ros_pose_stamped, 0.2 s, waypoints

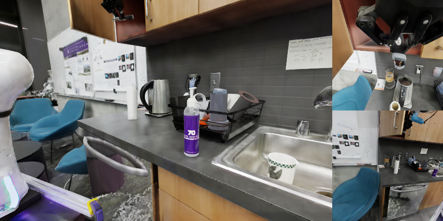R 624 22 581, 67 -8 -74, -13 -99 -1, 33. Camera -172 -570 240, 90 38 -19, 38 -92 -3
pose: {position: {x: 0.6242, y: 0.0218, z: 0.5811}, orientation: {x: 0.930, y: -0.063, z: 0.362, w: 0.019}}
gripper: {position: 0.0334}

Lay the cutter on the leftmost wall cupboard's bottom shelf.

pose: {position: {x: 0.6698, y: 0.0157, z: 0.5819}, orientation: {x: 0.929, y: -0.066, z: 0.364, w: 0.025}}
gripper: {position: 0.0003}
